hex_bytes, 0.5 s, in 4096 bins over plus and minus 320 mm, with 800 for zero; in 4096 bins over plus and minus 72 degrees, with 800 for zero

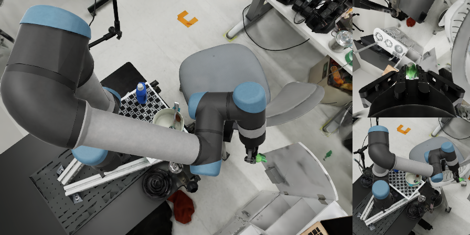R 255 788 85, 27 87 -40, 34 30 89, 28. Camera 1160, 0 97 26, 100 0 0

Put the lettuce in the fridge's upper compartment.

5707EFC9E8467C3A18FFD
